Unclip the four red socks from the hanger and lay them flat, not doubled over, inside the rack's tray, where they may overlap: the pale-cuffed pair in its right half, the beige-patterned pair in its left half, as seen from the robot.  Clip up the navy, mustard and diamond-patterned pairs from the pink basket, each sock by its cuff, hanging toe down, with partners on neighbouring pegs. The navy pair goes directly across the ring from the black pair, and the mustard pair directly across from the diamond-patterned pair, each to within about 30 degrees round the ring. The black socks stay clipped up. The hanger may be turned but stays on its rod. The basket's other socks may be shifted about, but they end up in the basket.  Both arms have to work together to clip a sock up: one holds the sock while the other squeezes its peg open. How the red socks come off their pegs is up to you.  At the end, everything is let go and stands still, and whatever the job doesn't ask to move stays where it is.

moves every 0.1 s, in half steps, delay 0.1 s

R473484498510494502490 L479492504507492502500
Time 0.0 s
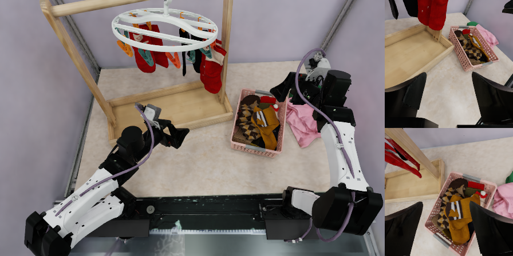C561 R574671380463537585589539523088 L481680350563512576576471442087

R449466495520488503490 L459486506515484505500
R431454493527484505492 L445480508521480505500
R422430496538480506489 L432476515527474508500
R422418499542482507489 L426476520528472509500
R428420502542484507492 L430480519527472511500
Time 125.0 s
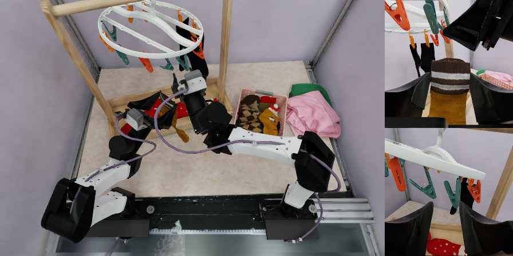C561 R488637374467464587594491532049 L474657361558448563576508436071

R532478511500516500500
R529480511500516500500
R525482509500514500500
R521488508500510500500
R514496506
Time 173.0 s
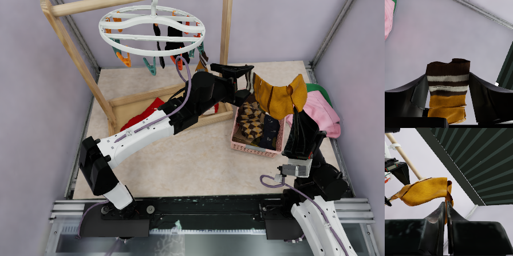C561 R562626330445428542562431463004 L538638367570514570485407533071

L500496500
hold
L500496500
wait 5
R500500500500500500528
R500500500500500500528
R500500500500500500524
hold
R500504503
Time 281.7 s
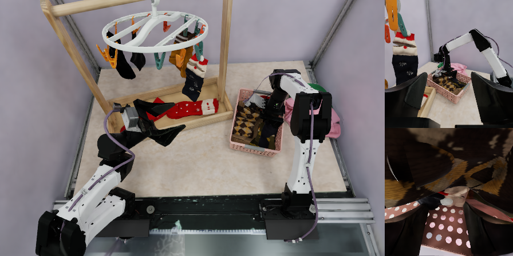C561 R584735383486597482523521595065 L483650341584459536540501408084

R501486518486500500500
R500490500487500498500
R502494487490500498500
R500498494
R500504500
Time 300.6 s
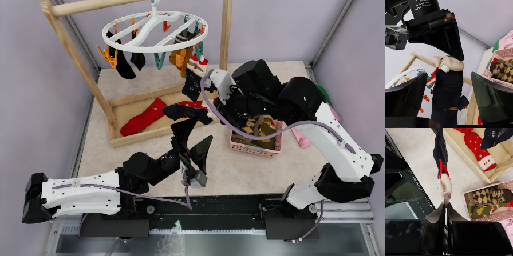C561 R516649336438571533548501588004 L505645326585472545542588476084

L519500535
L516496520499506496500
L512492513500506492500
L511490512500506492500
L512488513500506492500
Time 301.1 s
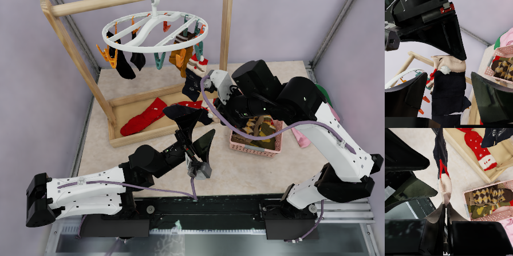C561 R516649335439572533548501588004 L507647331585474546540589477084

L512490516499504493500
L511488517499504490500
L509488513499504490500
L505490509497504491500
L503488503497504491500
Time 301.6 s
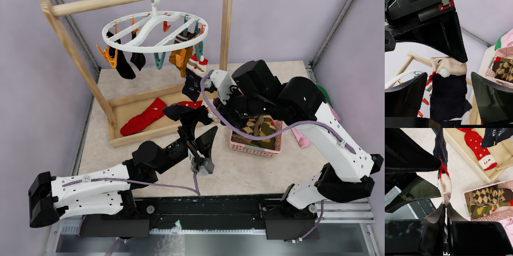C561 R516649335439572533548501588004 L509647334585474545539589476084

L501488501499504490500
L501490501499502493500
L500492503499502493500
L500496503
L500496503
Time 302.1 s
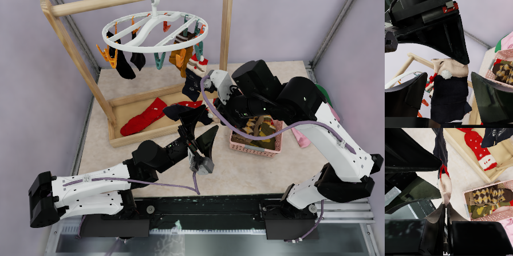C561 R516649335439572533548501588004 L509645334585472544542588476084

hold
hold
hold
hold
hold
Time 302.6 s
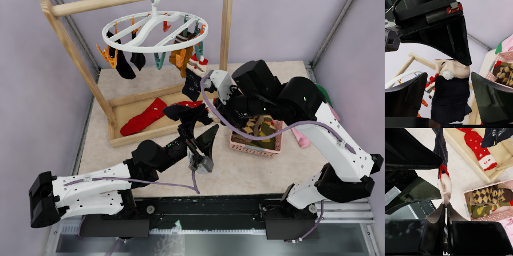C561 R516649335439572533548501588004 L509645334585471544543587475084

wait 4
L504502507
L508502512
L509502516
L509496516
L508490514
L508488512
L507488507
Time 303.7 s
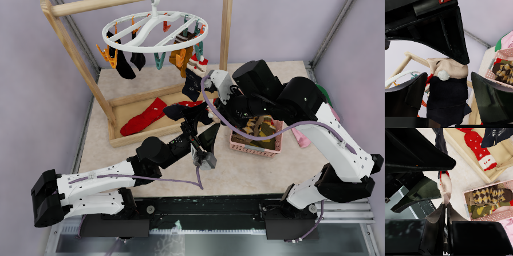C561 R516649335438572533548501588004 L511647338585473545541588475084

L503488503
L500488500
L499486499
L499486499
L499488499
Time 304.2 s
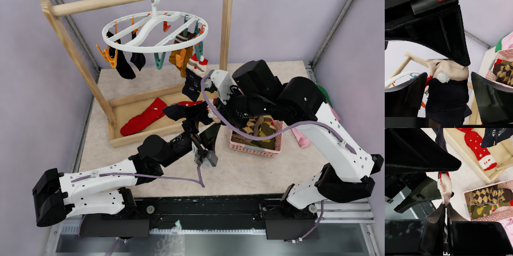C561 R516649335438572533548501588004 L512647339585473544541588475084

L499490499
L499494499
hold
hold
hold
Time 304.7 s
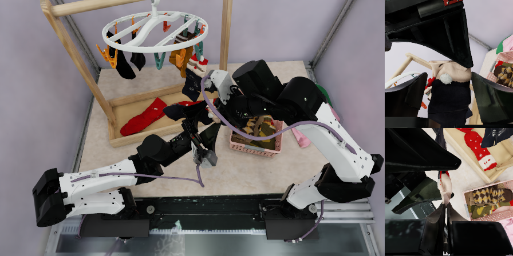C561 R516649335438572533548501588004 L512645338585471544542587475084

L500500500500500500493
L500500500500500500493
L500500500500500500486
L500500500500500500486
L500500500500500500486
L500500500500500500486
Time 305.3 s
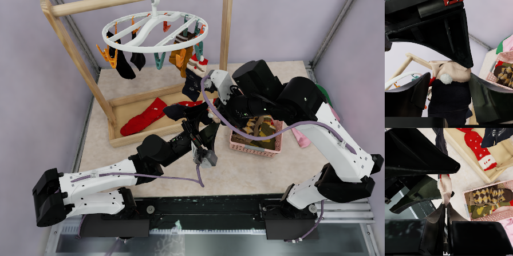C561 R516649335438572533548501588004 L512645338585471544543587475071

L500500500500500500493
L500500500500500500493
L500500500500500500493
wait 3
R500500500500500500528
R500500500500500500528
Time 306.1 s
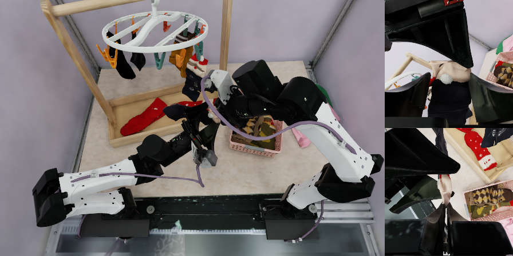C561 R516649335438572533548501588005 L512645338585471544543587475071

R500500500500500500524
hold
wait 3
R513484493
R526470487
R539456480 L480504511493498487490
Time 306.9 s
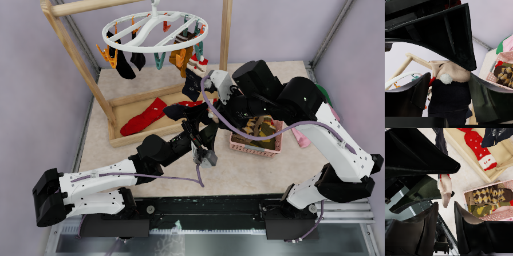C561 R517649335439572533548501588030 L512645338585471544543587475071

R546446476 L460506521487496471490
R536466483 L441510531480494458490
R523490489496500496500 L431520532476496454490
R500502514501498507500 L428516529475496450490
R482496536509496522500 L424508527476496445490
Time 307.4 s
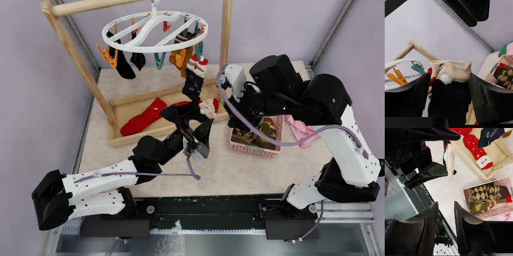C561 R522640331436569534548501588030 L504647345577461551559575469071

R467484553519496537508 L426504526476496443490
R454462562527494552508 L424508527475494444490
R443444565532492560510 L423512531474494443490
R438436569535490563505 L424520533471494445490
R434434570538490564507 L425526537469494447490
